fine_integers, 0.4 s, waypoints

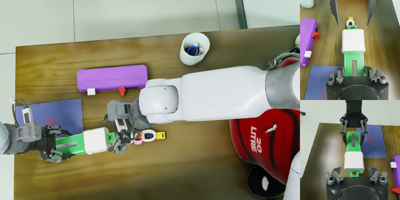R 345 147 145, -4 51 -86, 100 7 0, 79. L 338 254 83, 3 -52 -85, -100 -7 1, 56. Camera 121 43 1229, 28 -2 -96, -9 -100 0
34545,14661,14482,-18447,-19780,-5067,7874,33831,25439,8253,19832,-18468,5455,5590

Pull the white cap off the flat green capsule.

34371,17589,9914,-18377,-19609,-5150,7992,33830,25449,8236,19851,-18471,5449,1517
